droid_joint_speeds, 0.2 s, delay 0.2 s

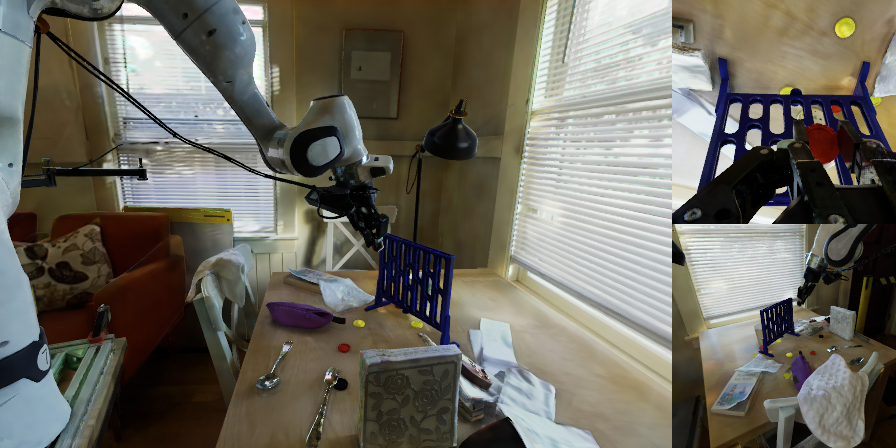R joints 12 14 -1 -124 2 161 0, 648 137 265, 39 9 -92, -19 98 2, 29. Camera 271 -519 484, 38 90 -22, 92 -39 1

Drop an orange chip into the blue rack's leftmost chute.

[0.20, 0.12, -0.17, 0.15, -0.16, 0.22, 0.25, 1.00]
